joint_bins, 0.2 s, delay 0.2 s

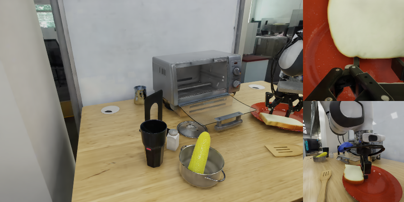R joints -30 18 -8 -134 6 157 24, 426 -332 23, 6 -4 -100, 92 40 4, 56. Camera 308 528 407, 66 -63 -41, -70 -72 -3

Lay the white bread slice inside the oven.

129 127 128 126 128 129 129 161
